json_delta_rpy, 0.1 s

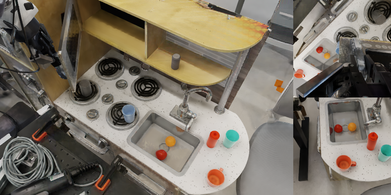R 437 166 353, 23 -20 -95, 67 75 0, 21. Camera 189 -356 896, 46 35 -82, 61 -79 0

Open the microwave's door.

{"arm": {"position": {"x": 0.6, "y": -0.1, "z": -0.1}, "rotation": {"roll": 0.1, "pitch": -0.3, "yaw": 0.1}, "grip": 0.62}}
